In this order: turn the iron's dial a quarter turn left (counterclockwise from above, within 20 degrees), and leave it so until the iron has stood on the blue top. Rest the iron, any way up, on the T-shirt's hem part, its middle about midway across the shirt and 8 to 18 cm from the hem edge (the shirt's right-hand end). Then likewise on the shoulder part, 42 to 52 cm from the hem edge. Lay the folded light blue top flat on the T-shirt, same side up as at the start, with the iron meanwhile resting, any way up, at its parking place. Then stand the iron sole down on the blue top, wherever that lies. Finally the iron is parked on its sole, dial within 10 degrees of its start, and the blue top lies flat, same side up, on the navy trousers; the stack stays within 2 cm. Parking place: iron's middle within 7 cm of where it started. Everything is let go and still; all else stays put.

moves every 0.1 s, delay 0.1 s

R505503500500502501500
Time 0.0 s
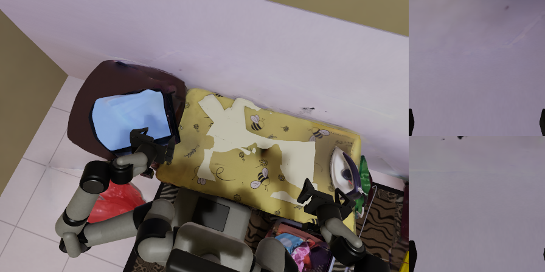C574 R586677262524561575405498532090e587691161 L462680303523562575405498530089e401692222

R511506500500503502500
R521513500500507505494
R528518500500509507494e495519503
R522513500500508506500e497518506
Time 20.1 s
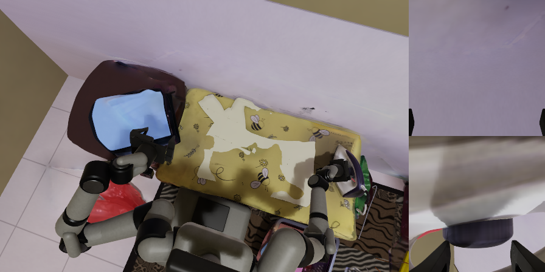C574 R672776284588547501500498600042e590711213 L462680303523562575405498530089e401692222

R499503495498487500500
R498503495498488500500
R499503495498489500500
R498504497499492501500
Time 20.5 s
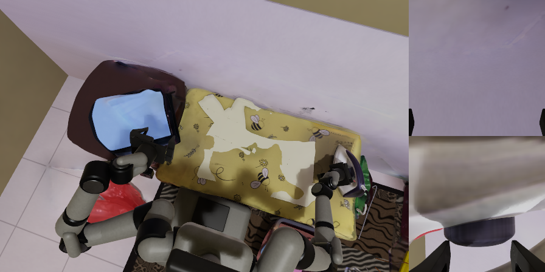C574 R672775284587546518480499598042e594708205 L462680303523562575405498530089e401692222

R498504497499494501500
R498503498499497501514
R498503498499499501514
R499503497499500500509
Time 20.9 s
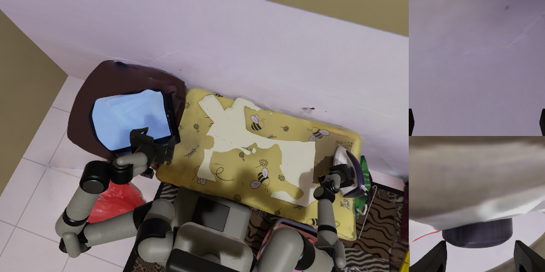C574 R672776284585546524473499596051e595707203 L462680303523562575405498530089e401692222

R499503497
R499502497
R499502498
R494500498499502500500
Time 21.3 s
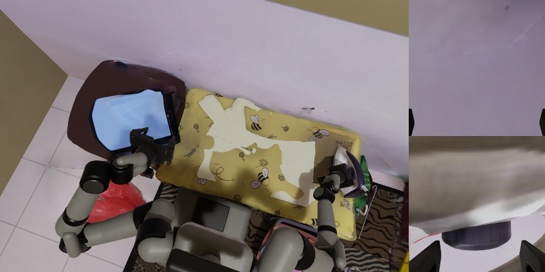C574 R672776283585547524473499596055e595707202 L462680303523562575405498530089e401692222

R489499497500505500500
R487499499500510500500
R491500500500514500500
R493500506501515501500
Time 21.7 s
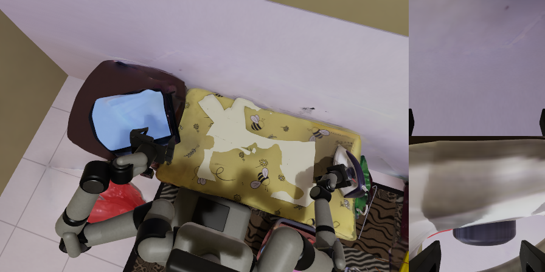C574 R669777281587547514483502599055e594708203 L462680303523562575405498530089e401692222

R496498510502516500500
R501496509502516499500
R502497509502516500500
R505496507502512500500
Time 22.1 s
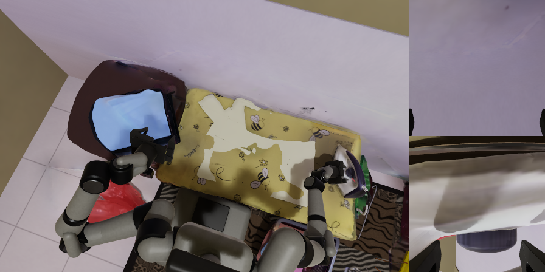C574 R667778282588547498501502600055e590711210 L462680303523562575405498530089e401692222

R506496507502508500500
R504497504502505499500
R501497503
R499498504
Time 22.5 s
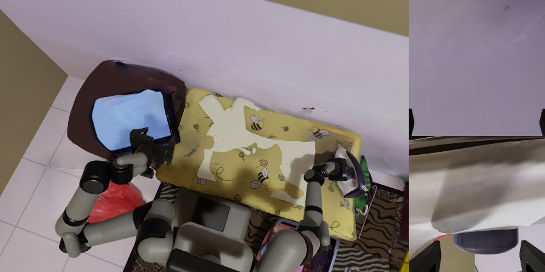C574 R670777283587547487514501599055e587712219 L462680303523562575405498530089e401692222

R501498502
R501498502
R501497502
R501497502
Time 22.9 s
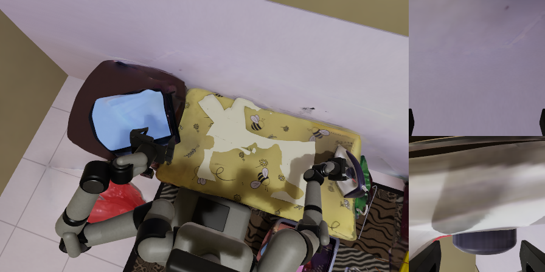C574 R670777283587547487515501599055e587712220 L462680303523562575405498530089e401692222

R500498501
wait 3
R505500500500498501500
R510500501500496501500
R510501500499496501500
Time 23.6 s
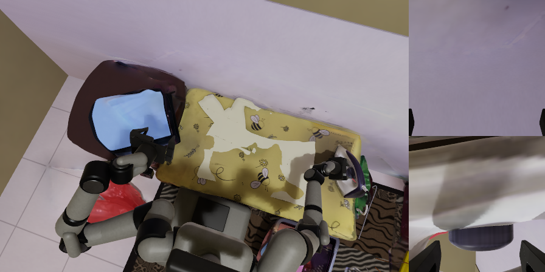C574 R670777284587547487514500599055e587712220 L462680303523562575405498530089e401692222

R508501497
R503502498499500501486
R501501499500500501486
R501501500500500501493
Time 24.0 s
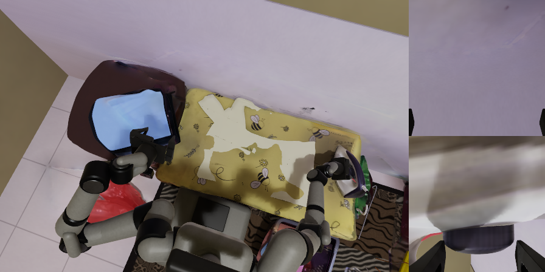C574 R673777284588547490511500599049e587711220 L462680303523562575405498530089e401692222

R500502499
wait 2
R499502500500497500506
R499502500500495500500
R500500500500492500500
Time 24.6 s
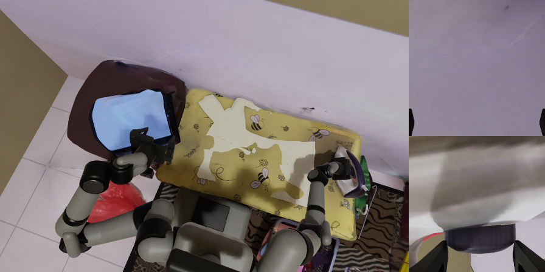C574 R673776284587548490511500599046e588711220 L462680303523562575405498530089e401692222

R500500498499489500500
R500500498499488499500
R501501497499488499514
R500502496499488500500
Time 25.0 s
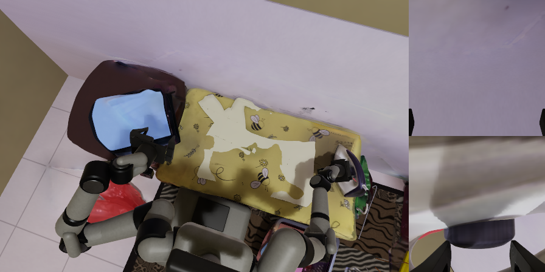C574 R673776285588547504496499600044e591710212 L462680303523562575405498530089e401692222

R500502495499488500494
R500502495498489499487
R499503496498490499493
R500500500500500500500
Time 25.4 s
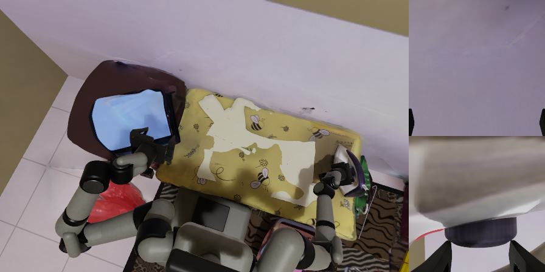C574 R674775284586547518480499598040e594708206 L462680303523562575405498530089e401692222

R500500500500500500500
R498501501
hold
hold
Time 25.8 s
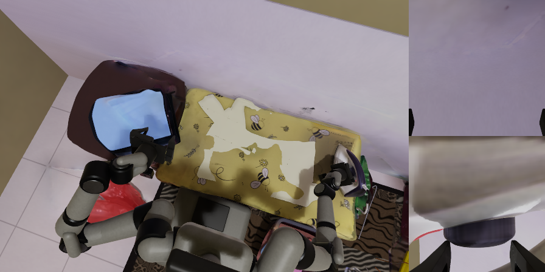C574 R674775284586547519479499598041e594707206 L462680303523562575405498530089e401692222

hold
R500501499500500500515
R500501499500500500515
R500501499499500500508
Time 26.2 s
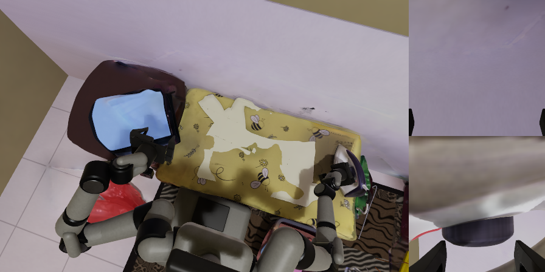C574 R674775285586547520479498598051e594707206 L462680303523562575405498530089e401692222

R500501498
hold
hold
R496501498496502499500
R492501497493503498500
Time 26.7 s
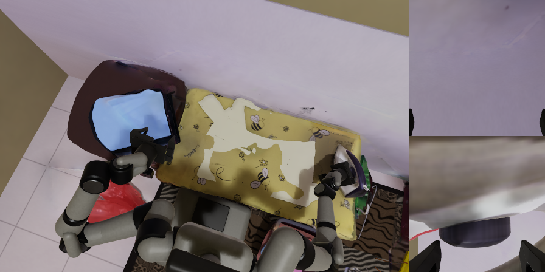C574 R674775285586547520478499598055e594707206 L462680303523562575405498530089e401692222

R493500501495501499500
R495499503499505499500
R496499503500510499500
R494500506501508500500
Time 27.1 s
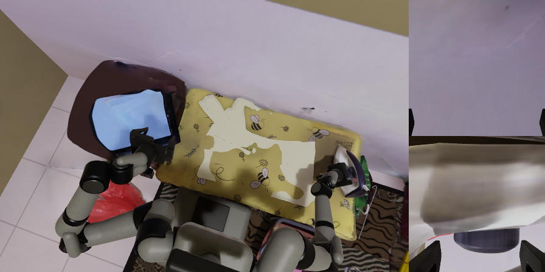C574 R671777282588547510485507599055e593708207 L462680303523562575405498530089e401692222

R497499508502510500500
R501498506501514499500
R502498508502515500500
R502498510503512500500
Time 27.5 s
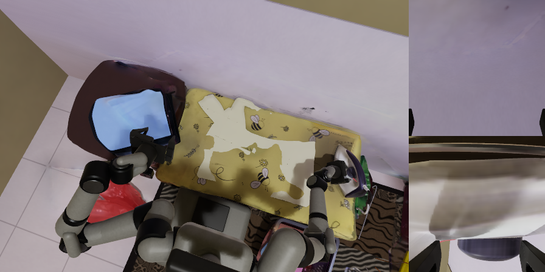C574 R671779282588547495501508600055e590710214 L462680303523562575405498530089e401692222

R502497507502507500500
R499498505502503500500
R500498503
R501498501
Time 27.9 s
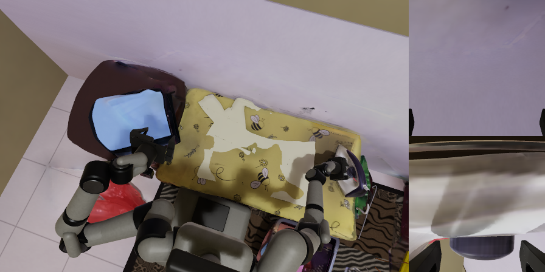C574 R671779284587547489509507599055e587711221 L462680303523562575405498530089e401692222

R501497501
R501498501
R501498501
R500499501
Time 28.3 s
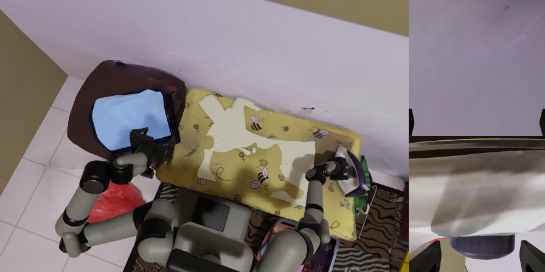C574 R671778284587547488510506599055e587711221 L462680303523562575405498530089e401692222

R500499502
hold
hold
hold
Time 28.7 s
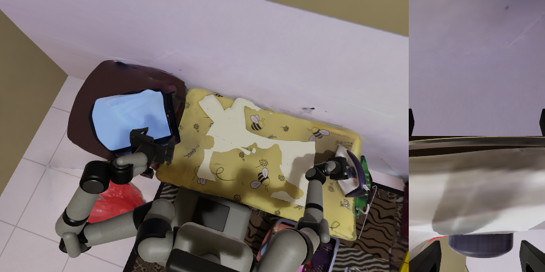C574 R671778285587547488510506599055e587711222 L462680303523562575405498530089e401692222

hold
R503500499500498500500
R506499498500497500500
R505499498500497500500
R506500498
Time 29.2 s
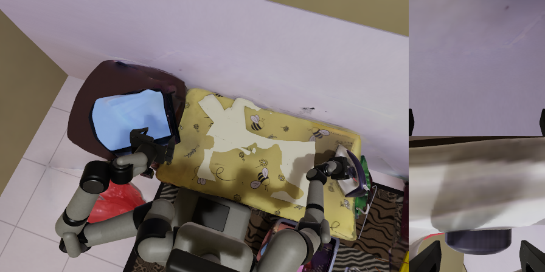C574 R673777285588546490508505600055e587710222 L462680303523562575405498530089e401692222

R505503499
R505504498
R503503501
R501502501
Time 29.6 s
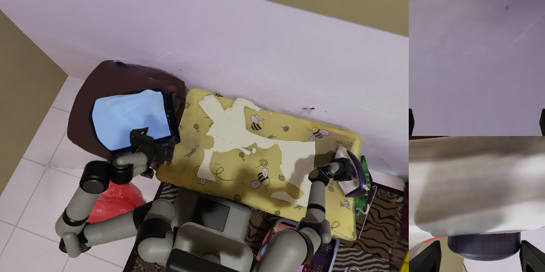C574 R675777284588546491508505600055e587710222 L462680303523562575405498530089e401692222

R500502501
R499502501e501496503
R499502501
hold
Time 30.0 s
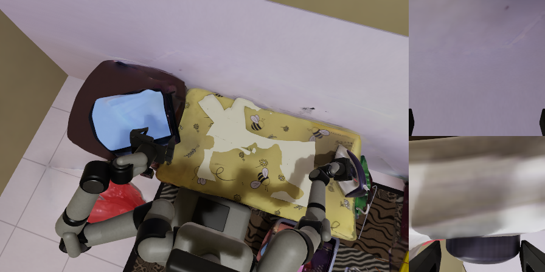C574 R675778284588547491508505600055e587709223 L462680303523562575405498530089e401692222

hold
hold
R501500499499500500483
R500501499499500500483
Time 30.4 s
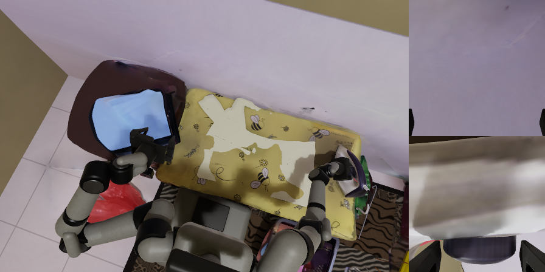C574 R675778284588547491507505600055e587709224 L462680303523562575405498530089e401692222

R500500500500500500490
R499500500500500500490
R499500500500500500490
R500501499499498500490
